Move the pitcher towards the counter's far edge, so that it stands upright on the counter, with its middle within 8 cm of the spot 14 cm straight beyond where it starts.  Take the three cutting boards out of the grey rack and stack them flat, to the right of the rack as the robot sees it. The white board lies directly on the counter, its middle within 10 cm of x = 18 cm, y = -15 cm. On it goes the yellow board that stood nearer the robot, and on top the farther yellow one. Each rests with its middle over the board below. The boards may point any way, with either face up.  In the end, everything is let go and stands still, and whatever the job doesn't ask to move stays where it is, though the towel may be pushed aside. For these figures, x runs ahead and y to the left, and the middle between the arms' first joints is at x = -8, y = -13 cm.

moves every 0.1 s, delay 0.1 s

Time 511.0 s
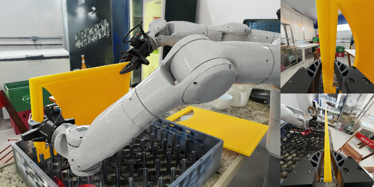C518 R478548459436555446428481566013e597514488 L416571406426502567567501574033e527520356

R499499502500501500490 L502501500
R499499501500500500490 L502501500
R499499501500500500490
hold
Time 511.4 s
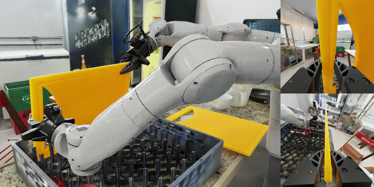C518 R478548459437556446427482566011e597514488 L416571406426502567567501574033e527520356

hold
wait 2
R500495501 L501496500
R501489500 L502490499
R503475498 L503476498
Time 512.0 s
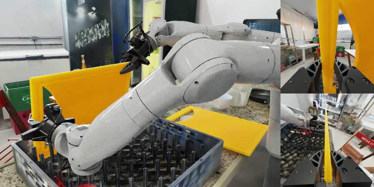C518 R478547458437556446427482566011e597513488 L417570406426502567567501574033e529518353

R504465497 L505465497
R505458496 L505456496
R506457495 L506454495
R510458493 L510455493
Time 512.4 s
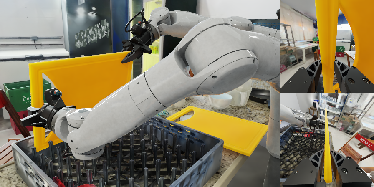C518 R481533456437557446427482566011e599506489 L419557404426504567567501574033e534511346

R514459491499501501490 L513455491501501501490
R522469495495504497490 L519466499497504497490
R528478501491506494490 L523475507493506494490
R531488506489507492490 L525486513490508492490
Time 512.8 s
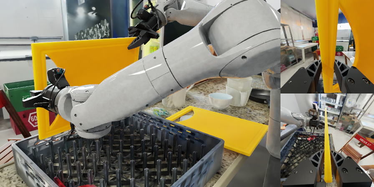C518 R489522454438557446430491571011e606499496 L427546403430511570571501571033e541500341

R531493507489508492490 L525492514489508491490
R531496507488507492490 L525496514489508492490
R530498507488507493490 L525497514488508492490
R531501507487507493490 L525498515487508492490
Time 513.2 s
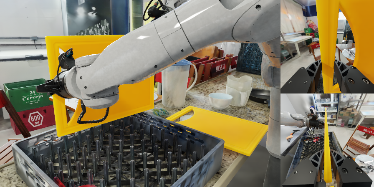C518 R502521456439556444439512578011e616501509 L437545408441532574579502562033e546487345

R532502508487507494490 L525498515487508493490
R532504508487507495490 L526499515487508494490e510480510
R533506508487508495490e536507525 L526499515487508494490e509482511
R533508508486508496490e539505523 L526499516487508495490
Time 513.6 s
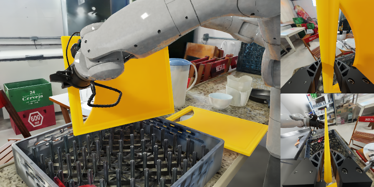C518 R516524458438551440450533580011e628507520 L448546413453552572585505552033e549478351

R533510509486507496490 L525499517486508496490
R533513508485507497490 L526502517485508496490
R534515508485508497490 L526502517485508496490
R534517507485508498490 L526503518485508497490
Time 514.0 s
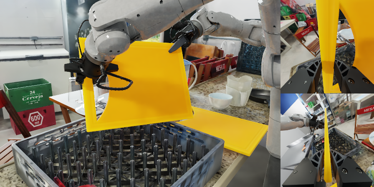C518 R528529460435543438459550577011e643512528 L456546418463566565590509543033e552471357

R534518507485507499490 L526504519485508498490
R534520507484507499490 L527505519484507498490
R535521507484508499490 L527506520484508498490
R535522506484508499490 L527506522485508499490e509489525
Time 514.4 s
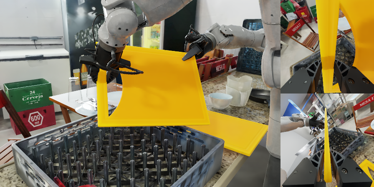C518 R544538463428530437469568567011e663522531 L468547426472582551595515529033e557464369

R535524506484508500490 L528508523485508499490e509490525
R535525506484508501490 L529508525485508500490
R536526506484508501490 L529509526484508500490
R536527505484508501490 L530511527485509500490
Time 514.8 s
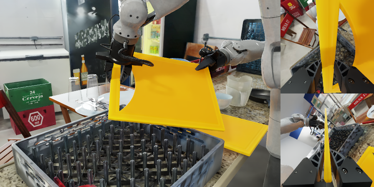C518 R558549465421515441475581554011e683529529 L479550436476591535597520514033e561460381

R537527504484509501490 L531513528485509501490
R538527503484509500490 L533515530485509501490
R538527503485510500490 L533516533485509501490
R538527502485511501490 L534519535486510500490
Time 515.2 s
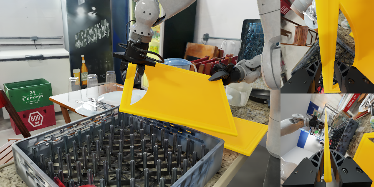C518 R573560467414502450480590539011e699531521 L491555448477596518597524497033e566458395

R539527502485511500490 L536521537486511500490
R540526501486511499490 L538525539487512499490
R540524500487512499490 L539527541488513498490e504513538
R540522499489514498490 L541531543490514497490
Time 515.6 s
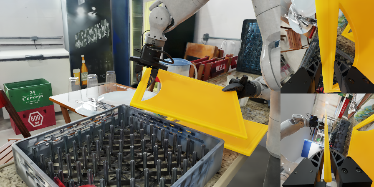C518 R589571468406494465484595526011e709528515 L505563463479598505595522477033e569462412

R539521499490514497490 L543534545491514496490
R538518498491514495490 L545538544492514495490
R538517499493515494490 L546540545494515494490
R536515500494515493490 L547542544495515492490
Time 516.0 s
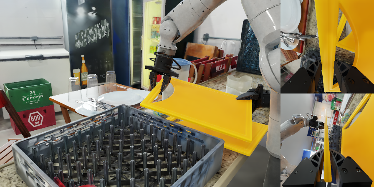C518 R605580468401497487495598519011e714525511 L521576482484599499588514455033e569471426

R533515501496514493490 L548543543497514491490e487533529
R531514503497513492490 L548543540498513491490e485534525
R531514504497512492490 L548543538499511491490
R526512505498510494490 L544537532499509492490
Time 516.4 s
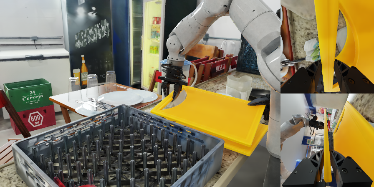C518 R619586470400508506509598516011e715522509 L539592500494600499579504439033e566483437

R521510504499508495490 L538532526499508493490
R513508502499505497490 L525524516499505495490e489526510
R506508500499502498490 L516519506499502496490e486519503
R501506500 L509514502500500497490
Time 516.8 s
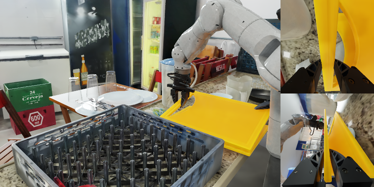C518 R625591472402514513516598515012e715522509 L548601508499600499574500432033e565493443

R499506499 L505511500
R499503499 L505507500
L505503500e494505499
L505502500e494503499
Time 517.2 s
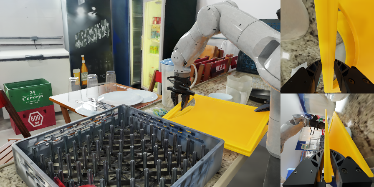C518 R625593472402514513516598515011e714525510 L549604508500600499574499432033e563495443

L505502500
L505501500
L505501500
L504501500
L504501500
L505501500
L504501500
L504501500
L504501500
L504501500
L504500500499500499514
L504499500499500499512
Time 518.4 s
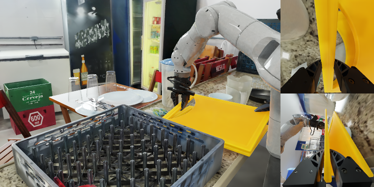C518 R625593472402514513516598515011e714525510 L549604508500600499574499432034e562495443

L504492500500500499511
L497487499e493494493
R499500499502501499514 L495473496500499501505e493486488
R498501498506501496511 L494463493
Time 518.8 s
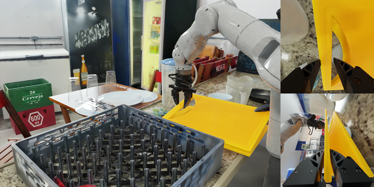C518 R625593472402515515517597516014e714525510 L551598508502600499573498432047e561492440

R498502497509501494524 L491456489
R497500497511502493516 L487454485
R496500496511502493525 L487456485
R496499498512503494517 L488459486500499501505
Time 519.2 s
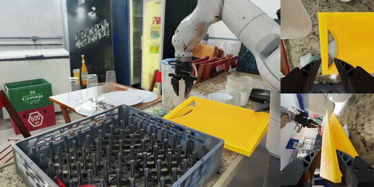C518 R624596470405524518528592528047e716525508 L548580502502600498573497432049e561482434

R497500501512503494523e523496471 L491471490500499501505
R498498502509503495515e518495476 L492482493
R507499512506502497507 L494493495
R515498519503502499500 L495498498
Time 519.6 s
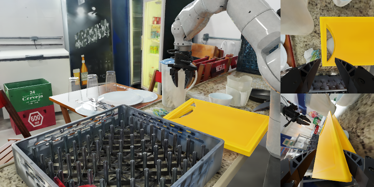C518 R625596471407530523537585538070e723520498 L547572500502600499574498432053e562476429

R518500522e516467466 L496501498
R520500525e517468459 L496501498
R522494529503502500500 L496501498
R521488526503501500500 L495501499
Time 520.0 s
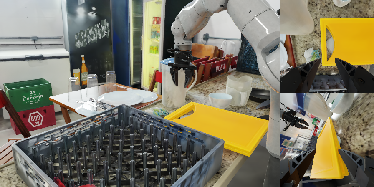C518 R632595479407529523536585539071e727508487 L547572500502600499574497432053e562476429

R523484526 L496501499
R523479526e495460467 L498501499
R518483521e494470473
R513488516
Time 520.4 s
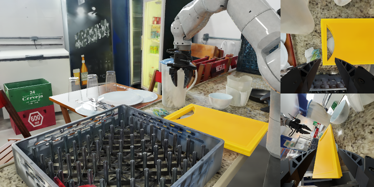C518 R640588488407529524536585539070e726495477 L546572499501600499574498433053e562476429

R507494507
R503499503
hold
hold
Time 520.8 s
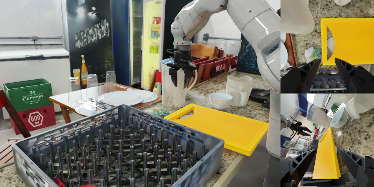C518 R642586490408529525537584540070e725491474 L546572499501600498574498433053e562476429

hold
hold
hold
hold
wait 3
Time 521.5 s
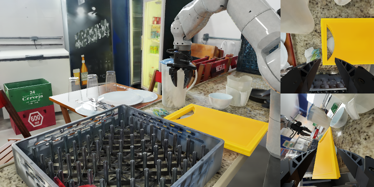C518 R642586490408529525537584540070e725491474 L546572499501600498574498433053e562476429

hold
hold
hold
hold
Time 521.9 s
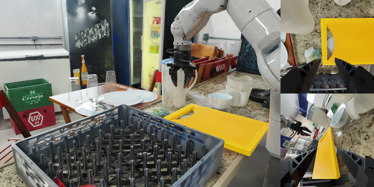C518 R642586490408529525537584540070e725491474 L546572499501600498574498433053e562476429

hold
hold
hold
hold
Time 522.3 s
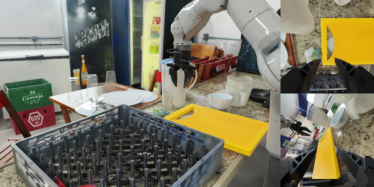C518 R642587490408529525537584540070e725491474 L546572499501600498574498433053e562476429

done
